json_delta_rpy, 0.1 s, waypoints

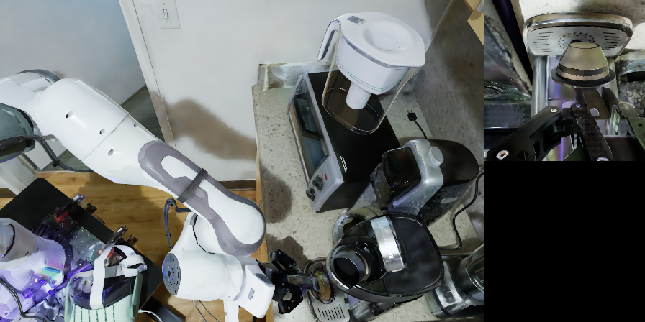R 328 -662 126, 51 -61 -60, 77 64 0, 24. Camera 96 -637 937, 45 29 -84, 55 -84 0

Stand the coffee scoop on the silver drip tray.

{"arm": {"position": {"x": 18.6, "y": -24.3, "z": -6.8}, "rotation": {"roll": -0.4, "pitch": -0.5, "yaw": 0.2}, "grip": 0.01}}
